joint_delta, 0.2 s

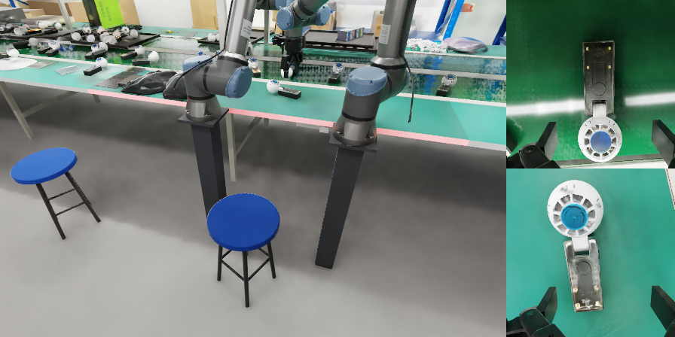R joints -30 -94 -123 -52 90 -11, 335 8 853, -1 0 -100, 94 -33 -1, 87. L joints -99 -119 -88 -63 90 -6, 630 76 863, 0 0 -100, -7 -100 0, 88. Camera -962 -248 1304, 75 26 -61, 32 -95 -2

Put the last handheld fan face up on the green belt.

R525513483504499472500
